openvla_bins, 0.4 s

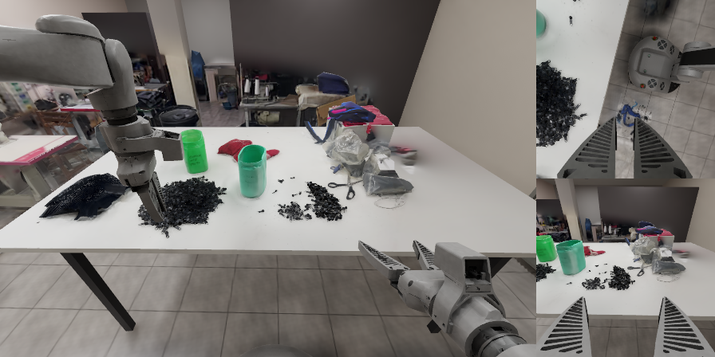R 283 158 508, -1 -22 98, 100 0 1, 119. L -275 85 549, 1 83 56, 23 54 -81, 29. Base. Camera 628, -1 -83 -55

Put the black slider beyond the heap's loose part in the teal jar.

128 128 128 128 128 128 253 128 128 128 128 128 128 64 143 123 127
